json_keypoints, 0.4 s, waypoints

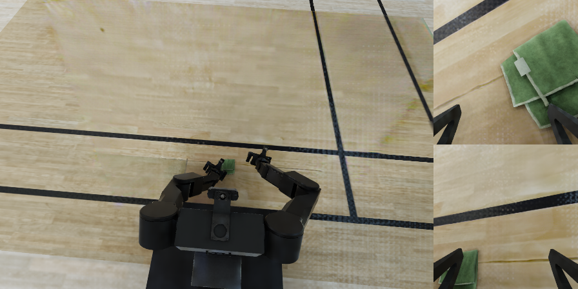R 551 -198 151, 76 14 -63, -5 -96 -27, 99. L 494 50 32, 68 -5 -73, -36 -90 -27, 99. Camera -117 9 1459, 48 3 -88, 9 -100 1
{"right": {"points": [459.3, -215.5, 227.1, 553.2, -140.9, 167.5, 547.9, -255.3, 134.8]}, "left": {"points": [412.1, 56.4, 119.6, 472.5, -2.9, 15.8, 514.8, 103.5, 47.7]}}

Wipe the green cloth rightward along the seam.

{"right": {"points": [459.2, -215.5, 227.0, 553.1, -140.9, 167.4, 547.7, -255.4, 134.7]}, "left": {"points": [428.7, 52.1, 133.1, 492.3, -7.8, 31.6, 533.8, 98.7, 64.4]}}
